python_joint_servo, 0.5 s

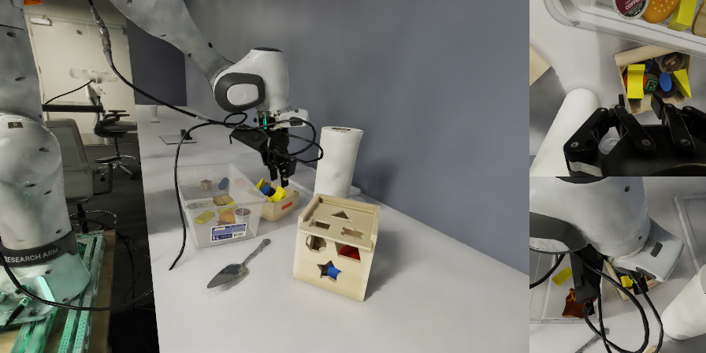R joints 21 -1 -25 -133 12 145 -21, 563 -18 118, 24 12 -96, -17 98 8, 46. Camera 205 -629 374, 43 84 -33, 90 -44 5
arm.servo_j([0.369, -0.020, -0.434, -2.326, 0.207, 2.537, -0.375])
arm.gripper.move(0.046)

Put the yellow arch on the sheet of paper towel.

arm.servo_j([0.371, 0.011, -0.431, -2.307, 0.261, 2.545, -0.428])
